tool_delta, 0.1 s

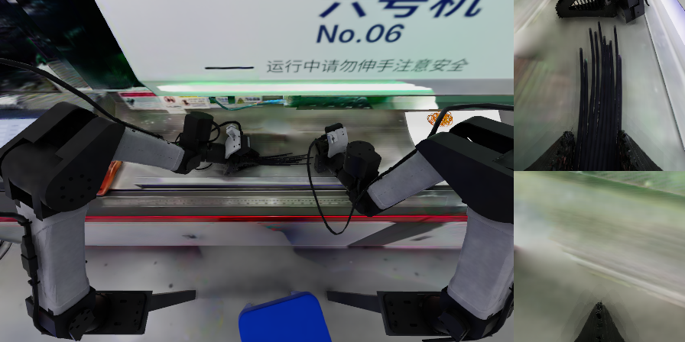R 180 546 383, -34 33 88, 93 -5 37, 0. L -9 548 326, 92 38 7, 6 2 -100, 30. Camera 560, -1 89 46, 100 1 0

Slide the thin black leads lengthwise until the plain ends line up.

R494496495498498500500 L500500500500500500501
